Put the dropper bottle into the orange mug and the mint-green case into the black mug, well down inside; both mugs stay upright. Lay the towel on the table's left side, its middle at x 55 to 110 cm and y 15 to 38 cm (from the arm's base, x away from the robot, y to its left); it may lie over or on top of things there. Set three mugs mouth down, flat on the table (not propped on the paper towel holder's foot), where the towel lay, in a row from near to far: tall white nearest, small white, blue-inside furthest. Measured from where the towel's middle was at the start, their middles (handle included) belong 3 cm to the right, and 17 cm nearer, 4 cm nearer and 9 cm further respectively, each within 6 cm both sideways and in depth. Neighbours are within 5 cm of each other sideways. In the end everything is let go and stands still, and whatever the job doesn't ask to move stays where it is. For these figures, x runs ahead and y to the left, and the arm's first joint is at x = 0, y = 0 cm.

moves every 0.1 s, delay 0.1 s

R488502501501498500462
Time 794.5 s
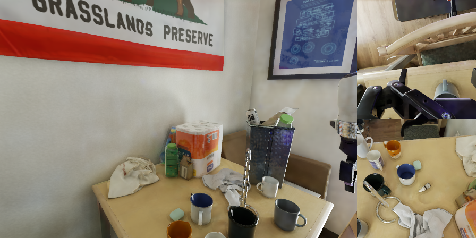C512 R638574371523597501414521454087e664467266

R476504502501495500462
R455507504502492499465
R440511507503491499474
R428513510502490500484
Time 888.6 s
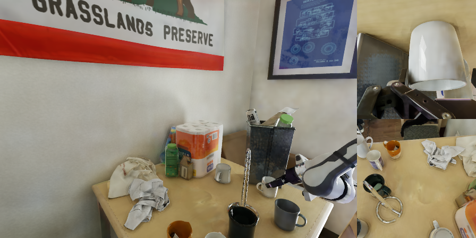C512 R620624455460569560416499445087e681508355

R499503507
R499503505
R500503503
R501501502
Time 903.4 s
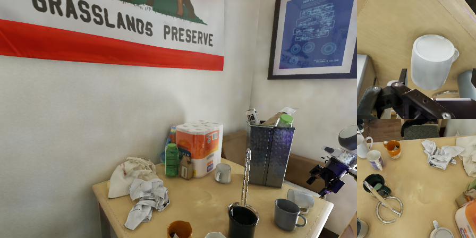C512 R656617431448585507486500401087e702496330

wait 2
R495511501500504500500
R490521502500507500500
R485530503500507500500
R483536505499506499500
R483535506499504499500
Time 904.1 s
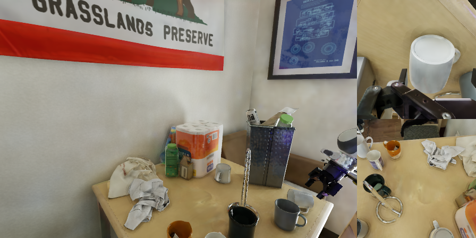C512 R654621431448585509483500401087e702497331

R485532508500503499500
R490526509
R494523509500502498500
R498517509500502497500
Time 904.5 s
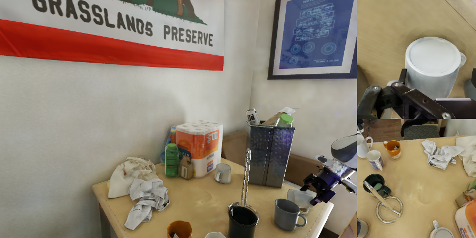C512 R648628431447584509482500402087e702501335

R501513508500502497500
R502510508500501497500
R504508508500501497500
R504508508500501497500
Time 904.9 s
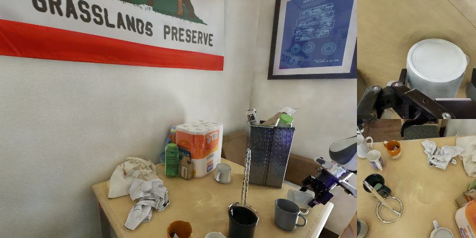C512 R647630431447584510482500402087e701502337

R504508507500501497500
R502507506
R501505505
R500503503
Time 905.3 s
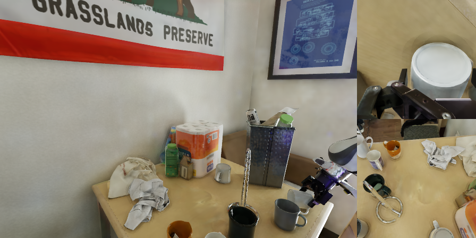C512 R648632433449585510481500402087e701503338

hold
hold
hold
hold
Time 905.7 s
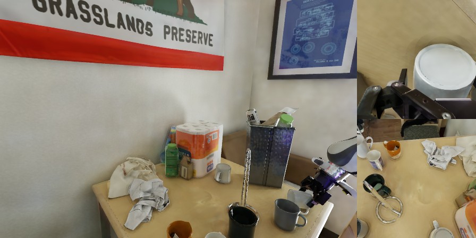C512 R648633433449586510481500402087e701504338

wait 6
R500499499500500500460
R500499499500500500460
R500499499500500500460
R500499499500500500460
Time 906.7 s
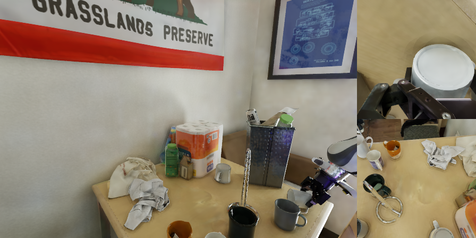C512 R648633433449586510481500402076e701504338

R500499499500500500460
R500499499500500500460
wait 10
R500486499
R500473499
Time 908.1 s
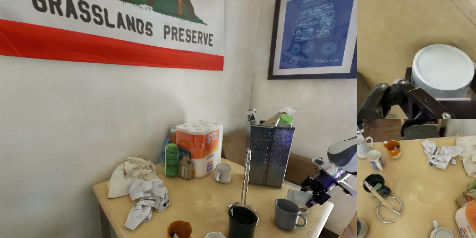C512 R648632433449585510480500402076e701503338

R495457494499497494490
R491447488497494488490
R484446483495492481490
R480448481495490476490
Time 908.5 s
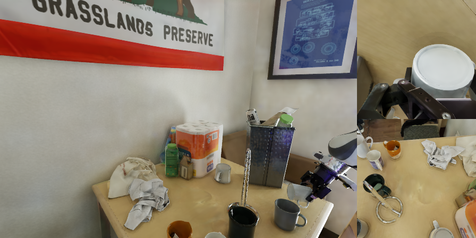C512 R646623433451587509483501401076e698497335

R477454483496490472490
R475457487497490470490
R475460494498491470490
R476461500499492470490
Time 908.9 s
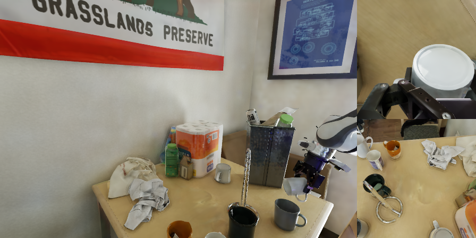C512 R637611428472596502494500400076e681483333

R476463508500493471490
R474462516501493471490
R471464524502494472490
R467465530502494473490
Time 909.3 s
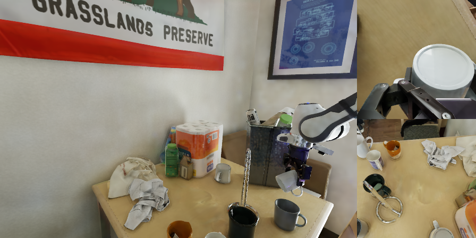C512 R627602428501600500504500400076e664477332

R464469536502494474490
R461473540502494474490
R458481546502494475490
R456489549502495476490
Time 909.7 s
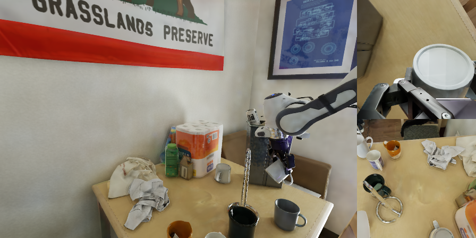C512 R617592434530595505513501401076e653479337

R456497551503494477490
R457502552503494477490
R459508550504493477490
R461511548504492477490
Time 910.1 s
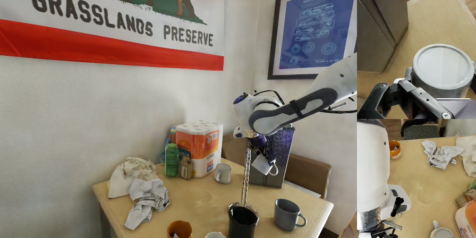C512 R604588445551585514523502403076e640490348

R464517544505491477490
R467520540505489477490
R471526535505488478490
R474529531506487478490
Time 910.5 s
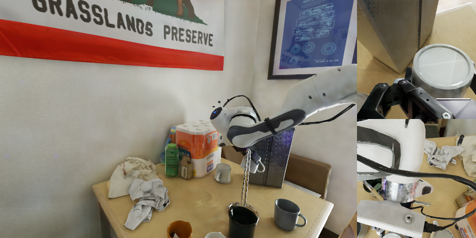C512 R592593457567569529537503407076e624506355

R479538525507486479490
R482545520508485480490
R486550515507487483490e467544499
R489553512506489487490e471542498
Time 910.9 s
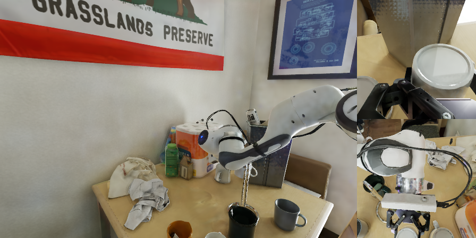C512 R587604462572555542550501413076e616517357

R492546510505493492490
R493538509504496495490
R494522509504498497490
R495509509504499498490
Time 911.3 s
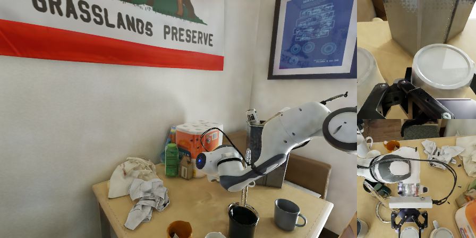C512 R586620462572549549557498418076e611525357

R495500509503500498490
R495496508503500498490
R494496507503500498490
R495498505502500498490
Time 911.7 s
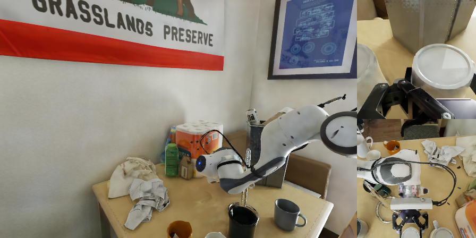C512 R586621463572548550557500418076e610528357

R496500503
R497501502
hold
hold
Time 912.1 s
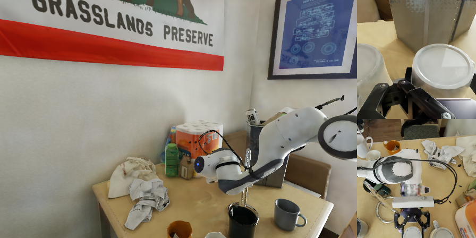C512 R584621465572546551557501418076e609530356

R503499499
R503498499
R502498498
R501499498
